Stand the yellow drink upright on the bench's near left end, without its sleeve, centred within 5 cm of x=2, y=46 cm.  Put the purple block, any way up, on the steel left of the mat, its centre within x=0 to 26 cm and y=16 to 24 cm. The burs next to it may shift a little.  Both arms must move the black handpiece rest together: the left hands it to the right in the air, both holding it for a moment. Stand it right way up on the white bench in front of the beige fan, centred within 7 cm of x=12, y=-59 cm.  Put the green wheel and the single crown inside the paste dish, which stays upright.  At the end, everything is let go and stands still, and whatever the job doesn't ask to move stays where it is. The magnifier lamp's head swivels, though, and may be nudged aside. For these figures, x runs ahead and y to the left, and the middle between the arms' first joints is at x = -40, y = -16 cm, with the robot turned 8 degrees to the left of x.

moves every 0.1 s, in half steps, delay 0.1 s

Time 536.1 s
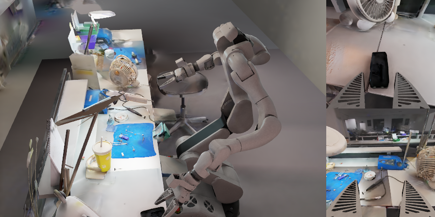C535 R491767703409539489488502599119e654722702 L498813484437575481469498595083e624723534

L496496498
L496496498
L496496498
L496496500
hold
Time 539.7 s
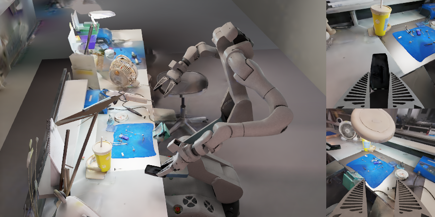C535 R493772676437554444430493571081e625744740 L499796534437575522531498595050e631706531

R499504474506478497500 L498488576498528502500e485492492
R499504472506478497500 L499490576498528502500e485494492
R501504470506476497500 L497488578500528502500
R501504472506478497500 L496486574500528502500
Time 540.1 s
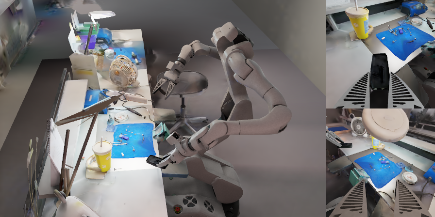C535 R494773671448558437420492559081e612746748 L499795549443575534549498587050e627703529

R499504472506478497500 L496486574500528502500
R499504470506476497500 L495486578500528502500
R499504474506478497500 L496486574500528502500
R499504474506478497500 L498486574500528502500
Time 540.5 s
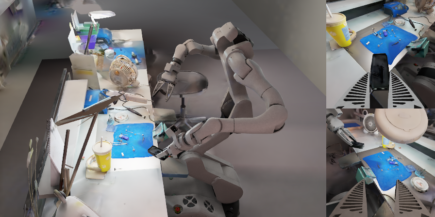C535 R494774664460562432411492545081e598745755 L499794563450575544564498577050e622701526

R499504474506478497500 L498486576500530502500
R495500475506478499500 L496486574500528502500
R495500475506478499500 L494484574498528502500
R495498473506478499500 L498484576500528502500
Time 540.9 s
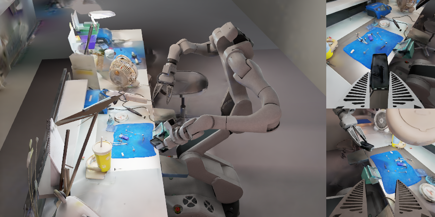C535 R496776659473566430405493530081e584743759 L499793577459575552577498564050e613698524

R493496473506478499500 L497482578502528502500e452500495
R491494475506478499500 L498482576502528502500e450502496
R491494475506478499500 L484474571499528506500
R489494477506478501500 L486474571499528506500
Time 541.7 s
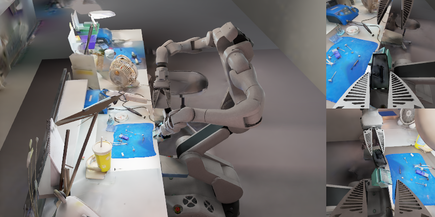C535 R498779647501573431400499498081e555737759 L503793606484576563595494531050e589692523

R490508449504482500500e431494466 L465452579503528510500
R487498458502488502500e448490478 L467456561505518511500
R481498468499496506500 L477472528503506506500
R494510467 L493488509
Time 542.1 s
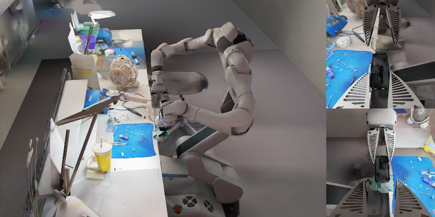C535 R498782639508574434401500488081e545736754 L499788617490575566598498517050e582704524

R499516470 L498496504e502516502
R498508484 Le504516502
R495508487e489496495 L502498504
R495510487e489496495
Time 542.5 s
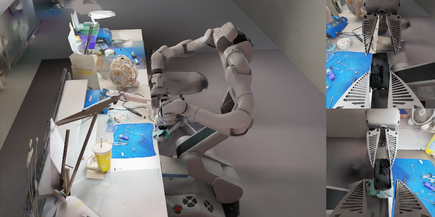C535 R498784634508574433401499487081e544738751 L499787618490574566599498517050e582706524

R497506488
R499506488
R499508490
R495508491
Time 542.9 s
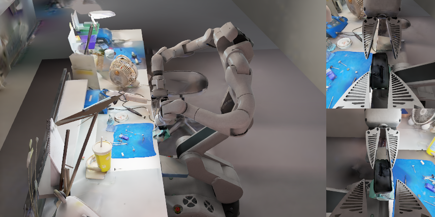C535 R499786631508574433401499487081e543738750 L499787618490575566599498517050e582706524

R497508492
R497508492
R496504496
R496502500
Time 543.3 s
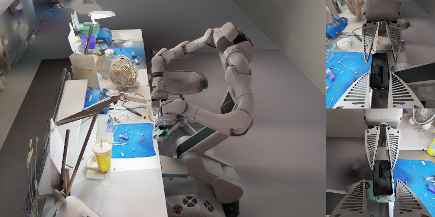C535 R499787630508574433401499487081e542739749 L499787618490574566599498517050e582706524

R496502502
R496502502
R496502500
R496502500
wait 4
R500500500500498500464
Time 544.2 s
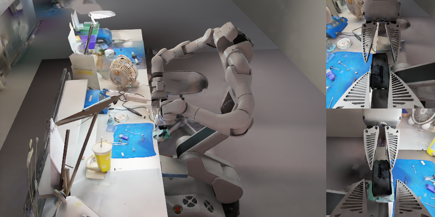C535 R498787629507574433401499487081e542739748 L499787618490574566599498517050e582706524

R500500500500498500464
R500498500500498500482
R502498498500498498494
R502498498500498498494
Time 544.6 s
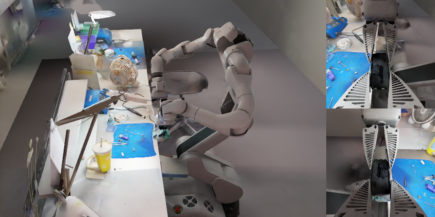C535 R498787630508574434401499487052e542739748 L499787618490574566599498517050e582706524

R502498498500500500494
R502500498500500500504
R504500500
hold
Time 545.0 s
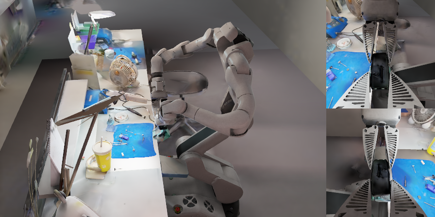C535 R498787630508575434401499487052e541739748 L499787618490574566599498517050e582706524

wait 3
L500500500500500502540
L500500500500500502540
L504500500500502500540
L502500500500502500534
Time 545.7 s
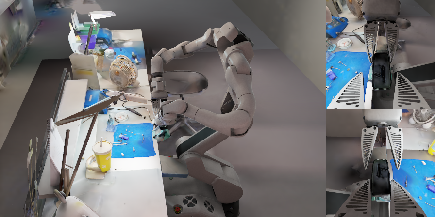C535 R499787630508574434401499487052e542739748 L499787618490574566599499517091e582706524

L500500500500500500524
L500502500500500500509
hold
hold
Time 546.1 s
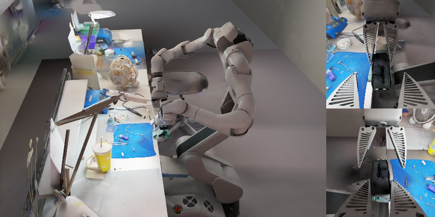C535 R499787630508574434401499487052e542739749 L499787618490574566599499516119e583705524

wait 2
R495502526500508500500 L502480480
R492506549500518500500 L504458462
R500516568500522498500 L499462454502488500500
R508522575502524496500 L495474455504478502500e561488497
R510522572502522498500 L505494458504478500500e566522501
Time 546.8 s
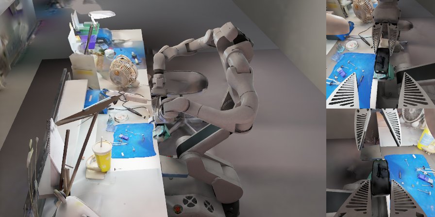C535 R495786639498574432400498500052e550737756 L495778610483573566598503522119e588700523

R512524570502520496500 L513514473506478497500
R512524572500522496500 L502514480506476499500
R512524570500522496500 L494510483506474501500
R520530569501520494500 L492508483506474503500e551548514
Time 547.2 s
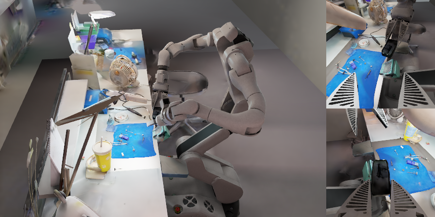C535 R492787654486574434401497517052e564733765 L493777604470570565592504538119e599705524

R516526570501522494500e585500514 L488510483506474503500e549548516
R519526565501522494500e582510503 L487508487508476503500
R521528565501522494500 L484506484508476505500
R512526570501524494500 L484506484506474505500
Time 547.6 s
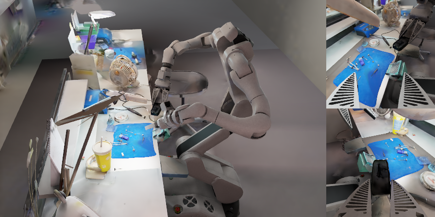C535 R491789668476574437405497532052e579732768 L490778600457567561584505554119e608713526

R511524568501522494500 L485506486506474505500
R509522567500522496500 L483506486506476505500
R506520569498524498500 L482506482506474505500
R507518565498524498500 L482504482506474505500
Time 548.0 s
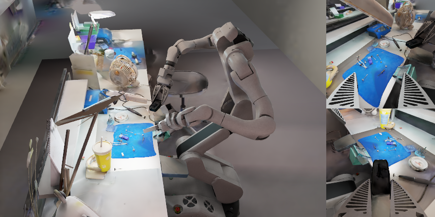C535 R491792683467574442412498547052e592733767 L486779596444562555573506568119e616720530

R505516565498524498500 L484504484506476505500
R500514570500524498500 L482504482505474507500
R498514568500524498500 L484506484505476507500
R498514570500524498500 L483506486506476505500
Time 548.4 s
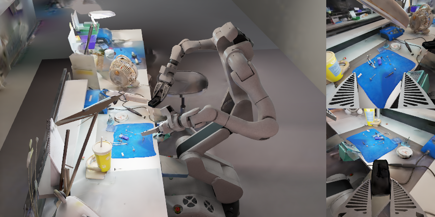C535 R490794696458574447420499561052e604734764 L482779592432558546560507580119e622727536

R498514574500524498500 L482506484506474505500
R498514574500524498500 L482504484506474505500
R498514574500526500500 L482504484506476505500
R496514576500526500500 L478504481505474507500
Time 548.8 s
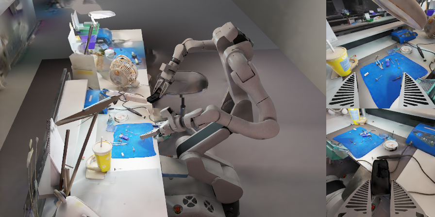C535 R489795710451574454431499573052e612735761 L478780589423554535544506589119e626734542

R498514574500524498500 L478502481505476507500
R494514576500524498500 L478500481505476507500
R494514576500526498500 L474500479505474507500
R492512572500526500500 L474498481505476507500
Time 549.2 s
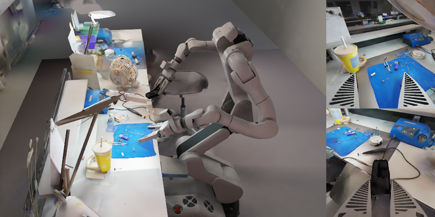C535 R487797725444574463444499583052e617736757 L474782585416549522528504596119e627741550

R486512567500524500500 L472498479505476507500
R482512570500526500500 L470500477505474507500
R478510568498524500500 L470500477505474509500
R473512563498524500500 L466500476505474509500
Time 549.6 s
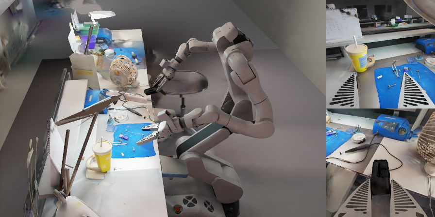C535 R485800739439574474459498591052e618739753 L469782581411545508510502599119e626748558

R465514564500524500500 L463502472505474507500
R464514556498522500500 L463500472505476507500
R456514549498522500500 L453502467503476508500
R450516549498522500500 L444504464501476508500
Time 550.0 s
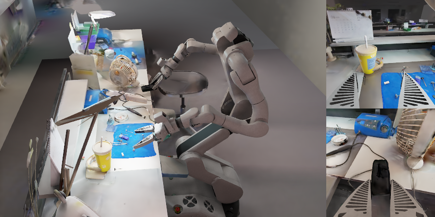C535 R478803752435575484474498597052e612744751 L462784576409541494493499600119e622755567

R451514543498520502500 L444502464501476508500
R469508525500510502500 L466498478501486506500
R477514509500506500500 L470498483502492504500
R479522510 L468502478500492502500
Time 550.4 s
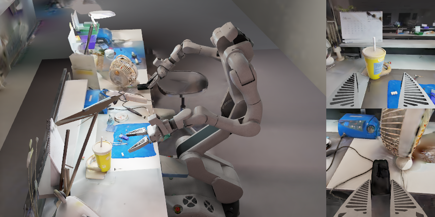C535 R471805759434574490484499599052e605749749 L454785570409537482480498598119e614759573

R477520511 L468500480500490502500
R479514512500504502500 L472498485500492504500
R481510508 L477498487500494504500
R485510506e491500505 L483500488
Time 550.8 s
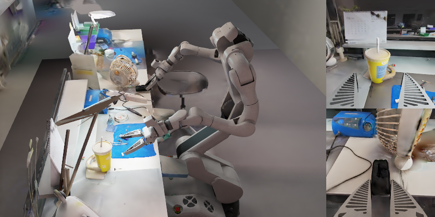C535 R468809761434574492487499599052e602750748 L448786567409536477475498597119e609761574

R487508505e493498507 L485498492500496502500
R490506501 L487498492
R492506501500502500500 L489498493
R490504501 L489498491500496500500
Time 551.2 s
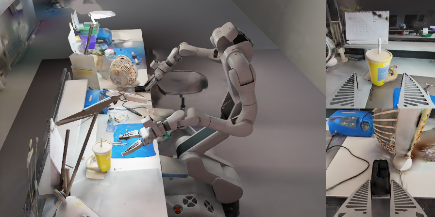C535 R466811762433574492488499599052e601750749 L446786565410535476473498596119e606762575

R492508499 L489498491e489504511
R496508500 L492500495
R496502502500500500490 L496502500
R496500502500500500504
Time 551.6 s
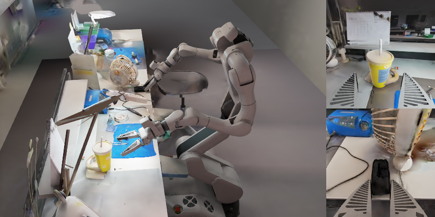C535 R465812762433574493488499599052e600750748 L444786564410535474471498596119e605762576

hold
hold
hold
hold
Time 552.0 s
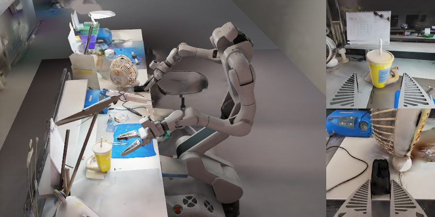C535 R464812762433574493488499599052e599750749 L444786564410535474471498596119e604762576

hold
hold
R500502500500500500525
R500502500500500500525
R500500500500500500516
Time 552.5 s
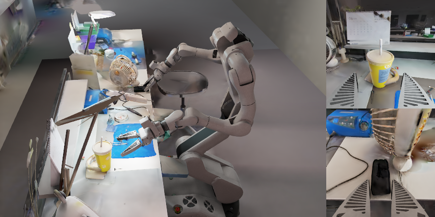C535 R464812762433574493488499599067e599751748 L444786564410535474471498596119e604762576

hold
hold
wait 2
R508476499 L484506496
R516452498 L471512493
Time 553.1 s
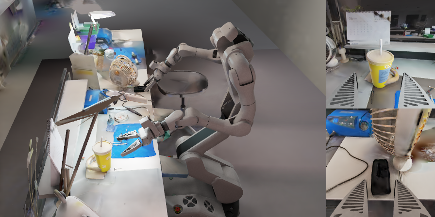C535 R464811762433574493488499599075e600750748 L444786564410535474471498596119e604762576

R523454470500496504500 L457510489
R526464445497492508500 L451508486
R524474446497492510500 L457506487
R521482442497492512500 L457506487
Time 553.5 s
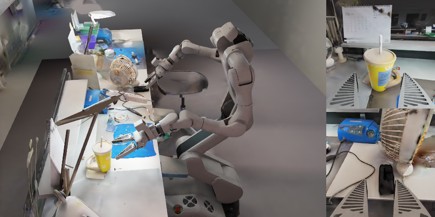C535 R467802756430571490485499599075e605750747 L436790562410536474471498596119e597763575

R521488436497490512500 L457506487
R521492438497490512500 L459504487
R514496463497494506500 L473500493
R513498471498496504500 L479500494
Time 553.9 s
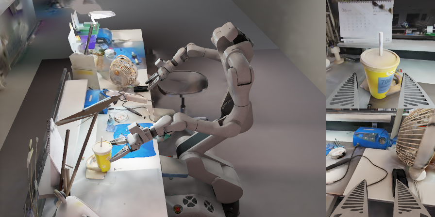C535 R470799745425565484479499598075e614749743 L429793560410536474471498596119e590762575

R510494469499496506500 L478502496
R510496467499496506500 L478500496
R509496475497496506500 L480498496
R508498483 L484498498
